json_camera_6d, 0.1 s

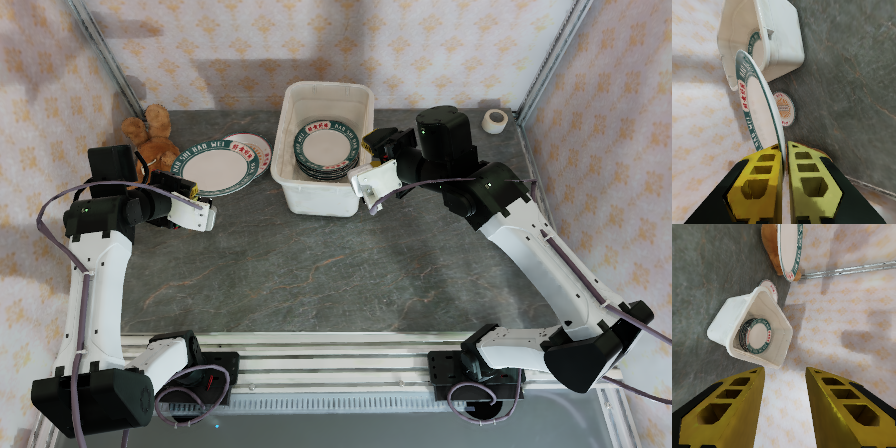R 63 -124 741, -61 -30 73, -29 -78 -56, 40. L -282 -62 811, 33 -23 92, -24 92 31, 5. Camera 946, 0 -50 -87
{"right": {"position": [0.063, -0.124, 0.741], "rotation": [-0.738, 0.555, -0.382, -0.293, -0.775, -0.560], "gripper": 0.040}, "left": {"position": [-0.282, -0.062, 0.811], "rotation": [0.914, 0.319, -0.250, -0.237, 0.921, 0.311], "gripper": 0.005}}

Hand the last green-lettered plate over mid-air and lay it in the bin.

{"right": {"position": [0.068, -0.074, 0.752], "rotation": [-0.653, 0.589, -0.475, -0.403, -0.802, -0.441], "gripper": 0.040}, "left": {"position": [-0.257, -0.073, 0.792], "rotation": [0.889, 0.353, -0.291, -0.241, 0.902, 0.358], "gripper": 0.000}}
